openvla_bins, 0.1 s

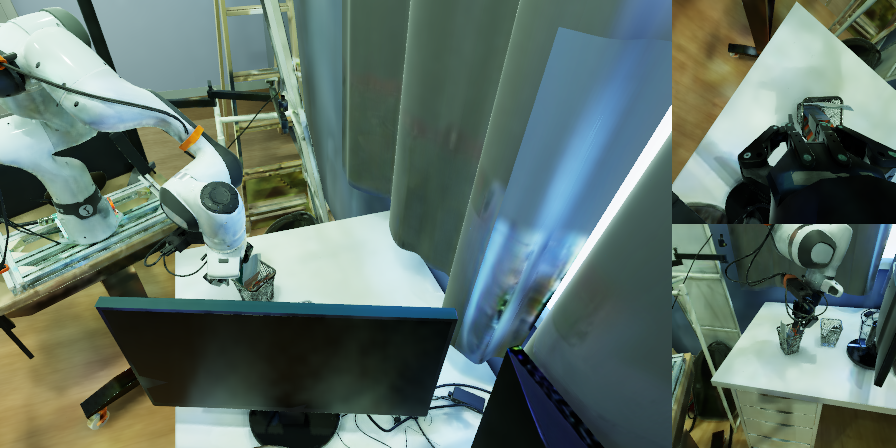R -263 132 1031, -15 54 83, 62 -60 50, 33. Camera 938, 0 -75 -66

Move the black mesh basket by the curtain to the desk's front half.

128 126 125 128 128 128 212
